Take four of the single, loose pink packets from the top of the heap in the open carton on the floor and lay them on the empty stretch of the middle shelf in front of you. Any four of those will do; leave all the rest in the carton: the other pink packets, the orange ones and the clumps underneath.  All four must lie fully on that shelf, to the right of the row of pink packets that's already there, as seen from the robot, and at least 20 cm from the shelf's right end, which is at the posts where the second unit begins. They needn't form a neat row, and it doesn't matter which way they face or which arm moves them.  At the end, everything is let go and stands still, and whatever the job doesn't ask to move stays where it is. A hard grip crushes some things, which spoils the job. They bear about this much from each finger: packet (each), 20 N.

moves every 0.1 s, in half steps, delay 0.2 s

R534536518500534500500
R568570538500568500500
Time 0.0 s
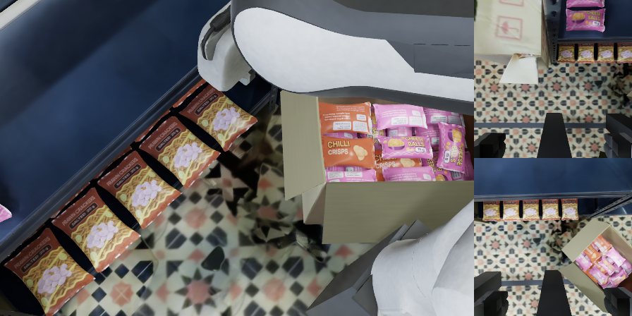C568 R505614332501600502568498573079e588529251 L412615235499600500569501572079e495529155

R598604553500594500500
R617626560500606500500
R620634560497612500500
R617634560497614500500
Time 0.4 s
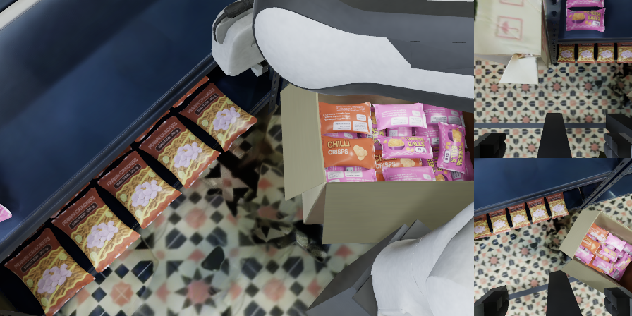C568 R513621337501600502588498548079e585529250 L412615235499600500569501572079e495529155

R616634561497614500500
R614634562496614501500
R614636559494614499500
R614638559493614500500
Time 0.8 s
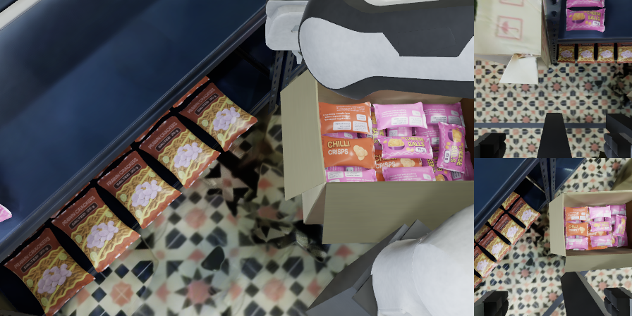C568 R531639346500600503600500492079e575526254 L412615235499600500569501572079e495529155

R618642557493598500500
R620646557493584500500
R624650560492568499500
R627652563493558497500
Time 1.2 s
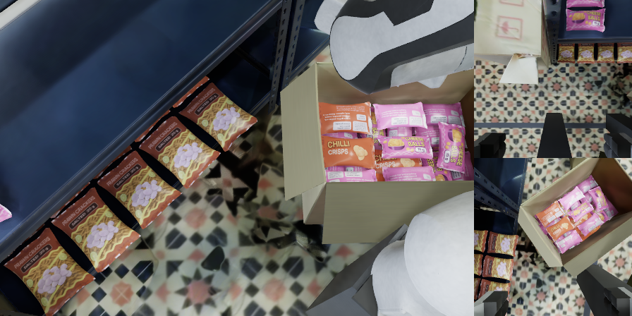C568 R548656354500600503581502441079e565523275 L412615235499600500569501572079e495529155

R629656563493552497500
R630660561494548499500
R629664559494544499500
R627668556496540501500
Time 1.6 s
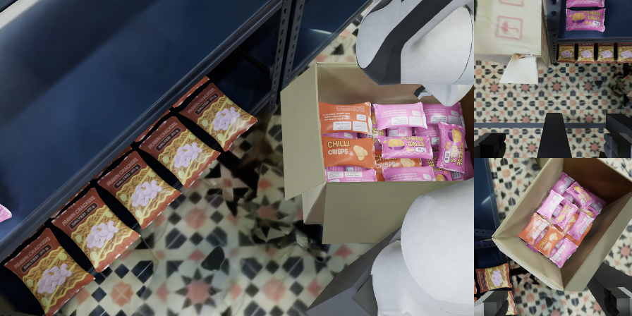C568 R567674361500600502559501419079e565528304 L412615235499600500569501572079e495529155

R618672554497540502500
R611676552497542502500
R602684548500550503500
R596688547500558503500
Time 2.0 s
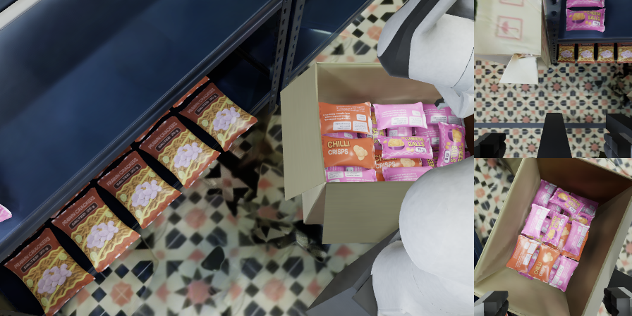C568 R587695368501600500539499408079e575544329 L412615235499600500569501572079e495529155

R576694540501558502500
R561696535501556502500
R533686526501540502500
R514674520501524502500
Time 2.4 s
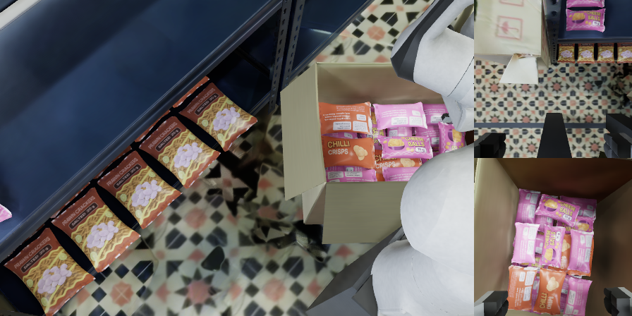C568 R602719373500600499514499401079e588566343 L412615235499600500569501572079e495529155

R500642514503514500500
R498614511502508499500
R498574511502506499500
R500540510502506499500
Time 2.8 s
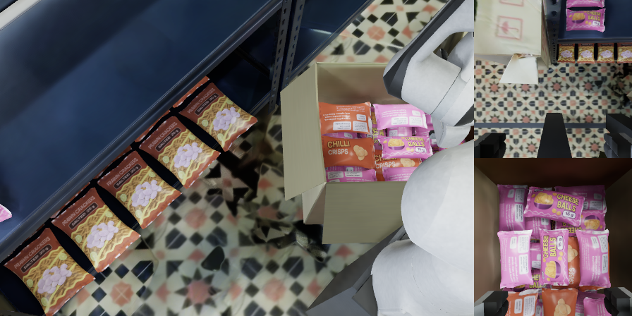C568 R605741375499600498503498400079e593587350 L412615235499600500569501572079e495529155

R502518510503506498500
R500508507
R498506504
R497506502
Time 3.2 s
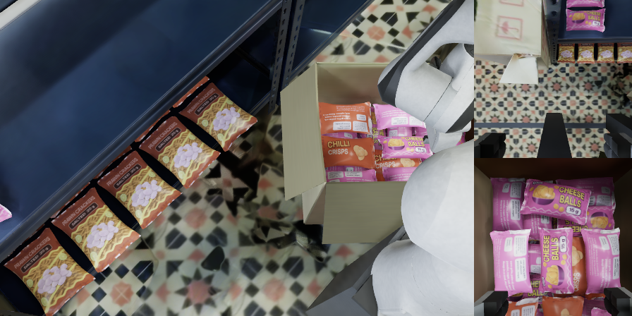C568 R605748376500600499502499400079e594594351 L412615235499600500569501572079e495529155

R497508500
R497508500
R499508498
R500506500
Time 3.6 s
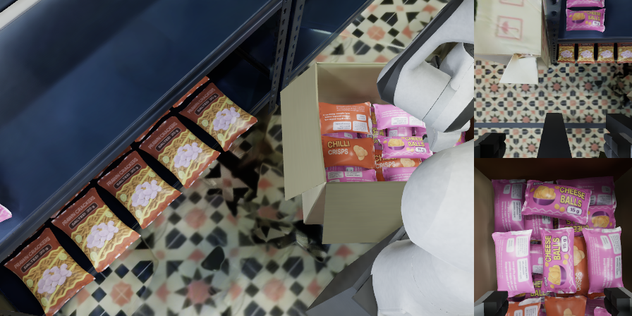C568 R605748376500600499500499400079e593595351 L412615235499600500569501572079e495529155

R500504500
hold
hold
hold
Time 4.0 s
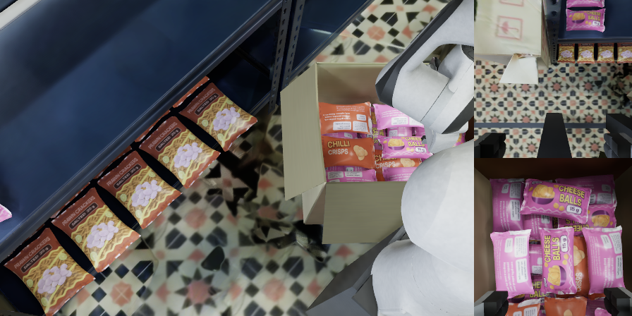C568 R605749376500600499500499400079e593596351 L412615235499600500569501572079e495529155

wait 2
R500526497498498501500
R502556496
R501582494496498501500
R501602492494498502500
R501612492493498500500
R504614495493498500500
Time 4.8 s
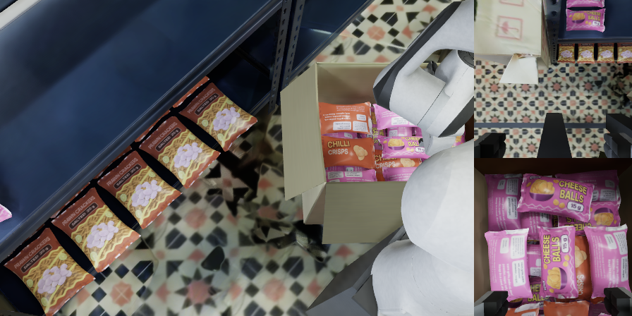C568 R604754375500600499500499400079e593601351 L412615235499600500569501572079e495529155

R504598499
R505580504
R505568507
R505560507
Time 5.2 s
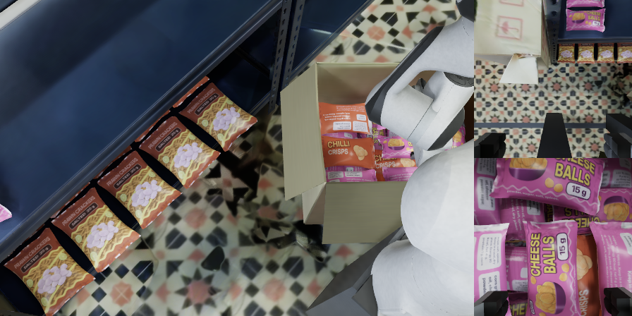C568 R604769373500600496501496400079e592615351 L412615235499600500569501572079e495529155

R506554505
R506550505
R505542504
R505534504
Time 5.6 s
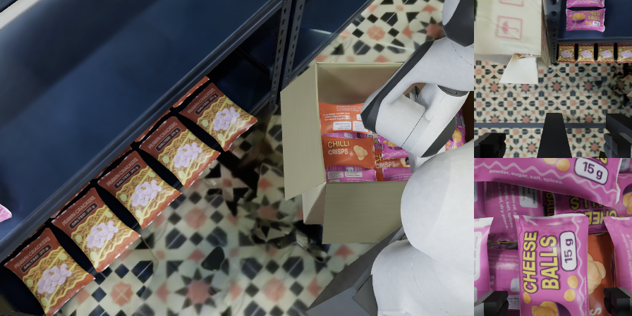C568 R604777373500600496501496400079e591624350 L412615235499600500569501572079e495529155

R505522504
R505514504
R504508502
R504508502
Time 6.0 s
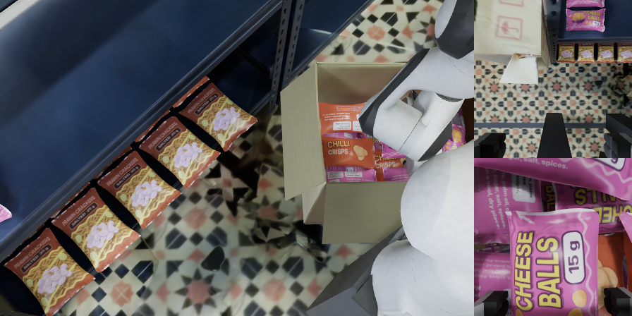C568 R604782374500600497501497400079e590628349 L412615235499600500569501572079e495529155

R503508500498500501495
R503508500498500501495
R502506499498500501495
R501506494498500501495
